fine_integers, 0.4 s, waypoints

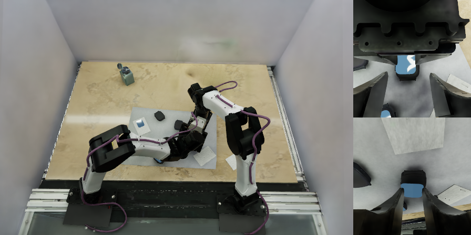R 317 -113 39, 0 0 -100, -38 -93 0, 31. L 283 -103 41, 77 -33 -54, -39 -92 0, 65. Camera -156 -34 966, 50 1 -86, 6 -100 2
31715,-11322,3949,-30791,6008,-34,3096,28293,-10319,4111,25440,-5193,13924,6456

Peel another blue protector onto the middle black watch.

31436,-11412,4267,-30770,5961,16,2814,28637,-10239,3898,25440,-4930,14273,6586
